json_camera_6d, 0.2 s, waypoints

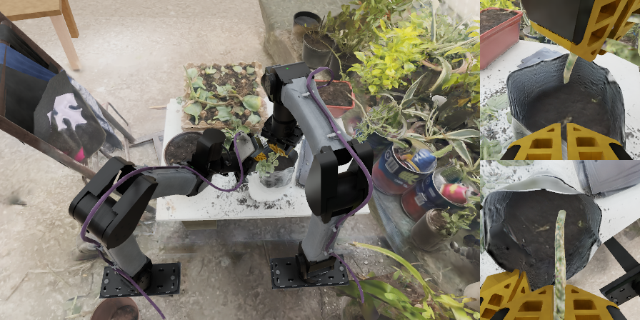R 113 -27 786, 5 59 80, 81 44 -38, 3. L 64 -5 826, 90 -10 43, 32 82 -48, 0. Camera 850, 1 -49 -87
{"right": {"position": [0.113, -0.027, 0.786], "rotation": [0.582, -0.673, 0.457, 0.811, 0.444, -0.380], "gripper": 0.003}, "left": {"position": [0.064, -0.005, 0.826], "rotation": [0.303, -0.565, -0.767, 0.319, 0.819, -0.477], "gripper": 0.000}}

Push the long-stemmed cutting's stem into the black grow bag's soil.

{"right": {"position": [0.107, -0.023, 0.794], "rotation": [0.562, -0.624, 0.543, 0.826, 0.453, -0.334], "gripper": 0.002}, "left": {"position": [0.065, -0.007, 0.829], "rotation": [0.299, -0.562, -0.771, 0.321, 0.820, -0.473], "gripper": 0.000}}
